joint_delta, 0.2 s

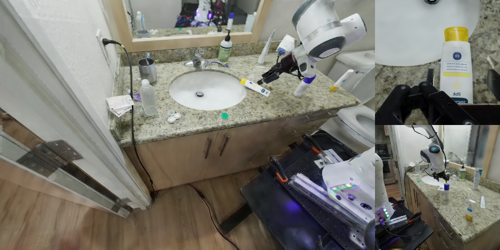R joints -1 5 -7 -145 93 162 58, 507 -76 64, 53 23 -82, 41 -91 0, 70. Camera 148 584 495, 53 -34 -78, -51 -86 3

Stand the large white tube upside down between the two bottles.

R498512499508516495484501
